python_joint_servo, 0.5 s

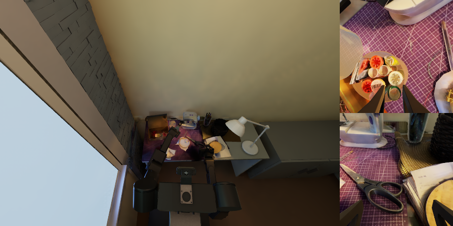R joints 5 5 0 -105 -4 0 32, 438 -221 69, 93 1 -37, 2 -100 2, 84. L joints 37 -1 -26 69 4 -12 -70, 589 48 72, 55 -10 -83, -53 -81 -25, 21. Camera -95 61 1216, 63 3 -78, 3 -100 -2
right.servo_j([0.089, 0.084, -0.003, -1.838, -0.072, 0.007, 0.556])
right.gripper.move(0.084)
left.servo_j([0.647, -0.019, -0.452, 1.213, 0.072, -0.204, -1.215])
left.gripper.move(0.021)

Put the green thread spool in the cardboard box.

right.servo_j([0.063, 0.081, 0.003, -1.909, -0.074, 0.010, 0.651])
right.gripper.move(0.073)
left.servo_j([0.655, -0.025, -0.484, 1.211, 0.082, -0.180, -1.227])
left.gripper.move(0.014)
